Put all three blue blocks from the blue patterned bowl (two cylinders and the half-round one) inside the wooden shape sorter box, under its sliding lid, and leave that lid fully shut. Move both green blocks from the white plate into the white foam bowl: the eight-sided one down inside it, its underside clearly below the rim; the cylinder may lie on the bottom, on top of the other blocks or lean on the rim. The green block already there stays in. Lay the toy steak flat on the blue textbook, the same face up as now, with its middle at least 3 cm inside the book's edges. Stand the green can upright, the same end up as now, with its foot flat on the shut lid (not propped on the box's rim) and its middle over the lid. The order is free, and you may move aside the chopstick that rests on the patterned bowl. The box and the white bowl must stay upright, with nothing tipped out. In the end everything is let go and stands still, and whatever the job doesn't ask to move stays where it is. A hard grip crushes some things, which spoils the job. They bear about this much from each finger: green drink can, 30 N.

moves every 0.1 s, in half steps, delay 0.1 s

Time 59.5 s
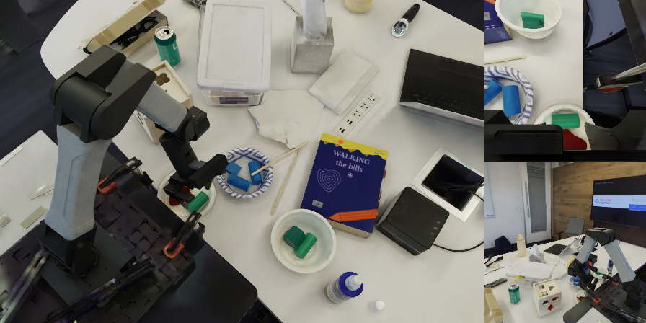C563 R466722334536580452436484425074

R493508498
R496508495
R495508494
R498506494
R497504497
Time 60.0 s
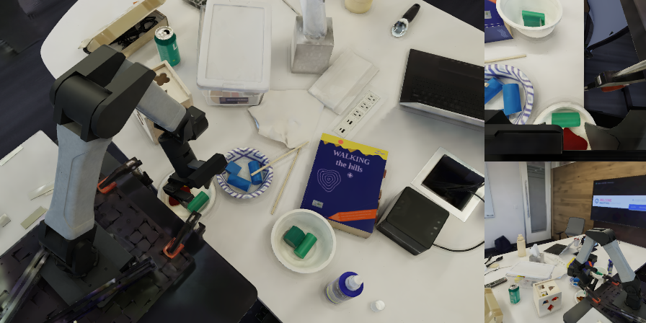C563 R466723334537580452436484425074

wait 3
R500510500
R500518500502498499500
R499524498
R500518500
R500514500503498497500
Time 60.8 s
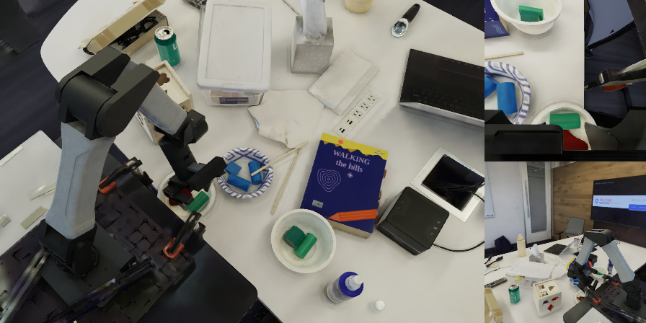C563 R465726333536580452436484425074

R501514502
R500518500
R500520500
R500516500
R498508501
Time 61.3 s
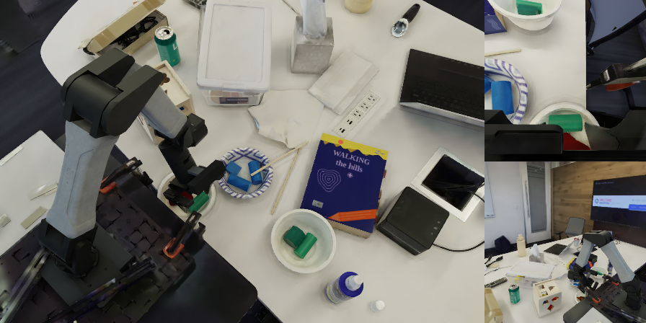C563 R465729333537580453436485424074

R498508501
R497508500
R497508500
R497508500
R497508500
R497508500
R497508500
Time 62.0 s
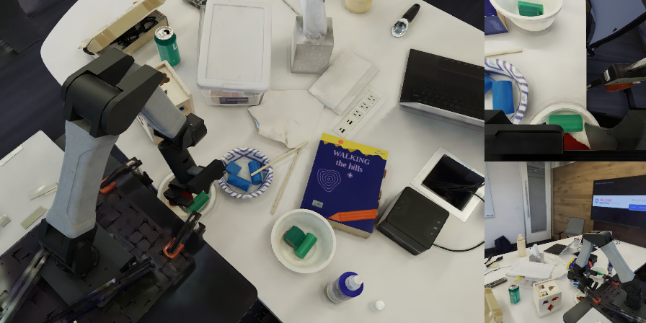C563 R465729333538579453437485424073

R497502500
R497496500
R497498500503500500477
R497498500503500500477
R497496500501500502488
R497494500501500502491
R497494500501500502491
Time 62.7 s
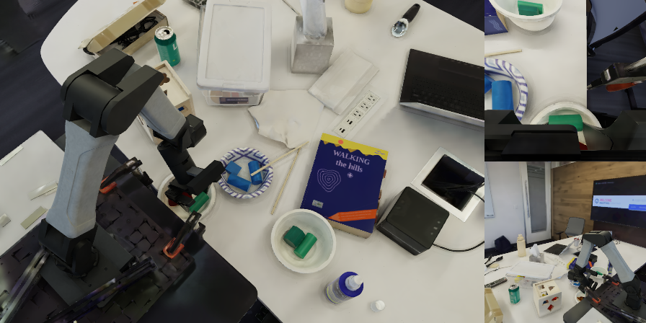C563 R465730333539580453437486424060

R498494501501500502491
R498494501
R500494503
R495468497498500504490
R491440489495500507490
R487390474488496510490
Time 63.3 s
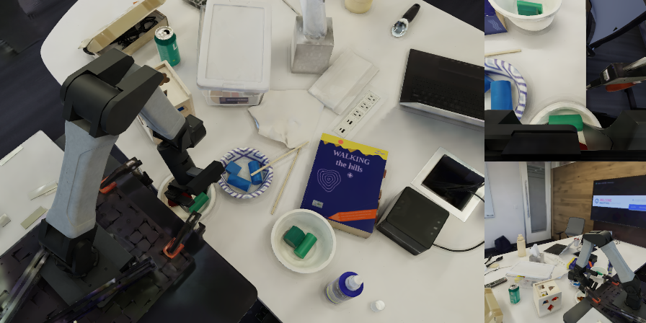C563 R465729333538580453437486424060

R483354460481492515490
R509338451481486515490
R539340443481484515490
R586360435486486511490
R623376439491486505490
